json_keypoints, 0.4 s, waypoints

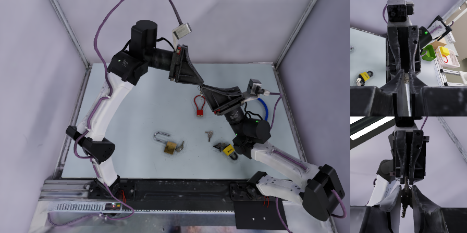R 215 -60 456, 47 53 70, 84 -4 -54, 14. L 230 -41 476, -18 -98 -10, -84 10 54, 5. Camera -186 26 966, 51 1 -86, 1 -100 0
{"right": {"points": [158.4, -123.4, 371.4, 200.8, -59.1, 464.9, 229.5, -60.6, 446.7]}, "left": {"points": [251.4, 76.6, 488.2, 219.5, -39.7, 483.1, 240.3, -42.1, 469.7]}}

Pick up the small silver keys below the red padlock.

{"right": {"points": [158.0, -124.4, 370.8, 193.2, -59.9, 468.8, 235.0, -62.0, 442.9]}, "left": {"points": [250.6, 76.2, 488.7, 220.9, -40.4, 482.1, 237.7, -42.3, 471.3]}}
